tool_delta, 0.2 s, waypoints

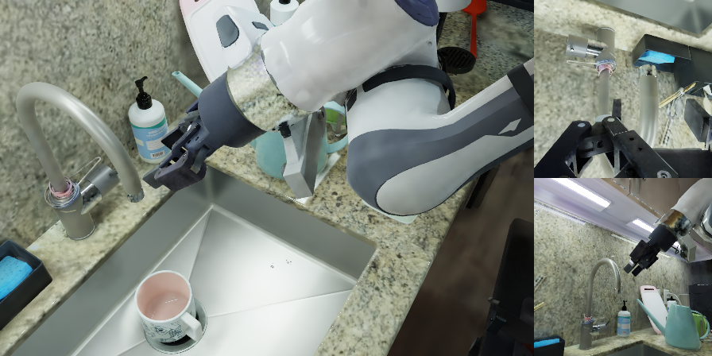R -127 427 411, -70 70 12, -18 -1 -98, 61. Camera 871, 0 74 67, 100 0 0

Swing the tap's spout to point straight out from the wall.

R504499500502501500499
